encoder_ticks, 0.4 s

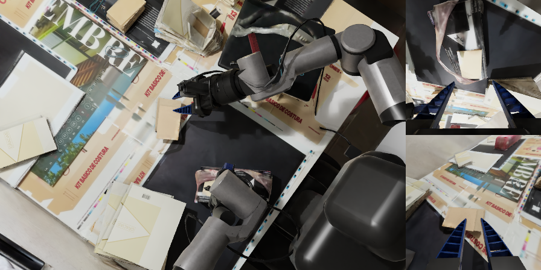R joints -60 -52 64 -93 125 -29 117, 535 -31 78, 57 56 -61, 63 -77 -11, 34. L joints -112 61 -96 -130 -89 -70 -24, 290 112 133, 12 5 -99, -35 94 0, 91. Camera 354 109 1352, 5 -8 -100, -82 -57 1
1361,1459,2771,993,3474,1719,3375,34,774,2739,957,568,1040,1257,1780,91

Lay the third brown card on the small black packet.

1353,1407,2756,924,3462,1700,3334,34,769,2739,952,568,1041,1259,1781,92
